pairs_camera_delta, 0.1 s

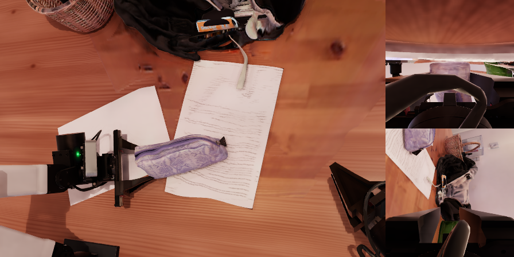R 206 67 535, -45 -65 61, -37 -48 -79, 29. L -88 78 823, 99 -11 -6, -9 -95 29, 54. Camera 744, -39 -22 -89

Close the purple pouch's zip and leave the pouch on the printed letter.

R: rotation rx=-1.5 ry=-2.7 rz=+1.3 grip=-1 | L: position x=-4 y=-2 z=-9 rotation rx=-0.5 ry=-0.3 rz=+0.2 grip=-41
